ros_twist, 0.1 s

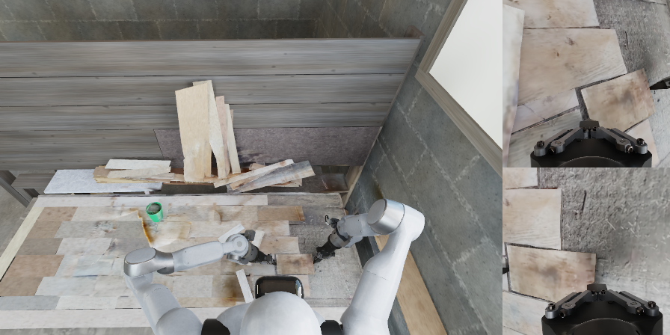R 399 -247 10, -13 36 -93, 5 -93 -36, 0. L 392 -64 9, 7 -60 -79, -25 -78 57, 0. Camera -97 48 1228, 67 0 -74, 0 -100 0

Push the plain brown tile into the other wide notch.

right_twist: {linear: {x: -0.006, y: 0.003, z: -0.005}, angular: {x: 0.00, y: 0.00, z: 0.00}}
right_gripper: {position: 0.000}
left_twist: {linear: {x: 0.000, y: 0.000, z: 0.000}, angular: {x: 0.00, y: 0.00, z: 0.00}}
left_gripper: {position: 0.000}
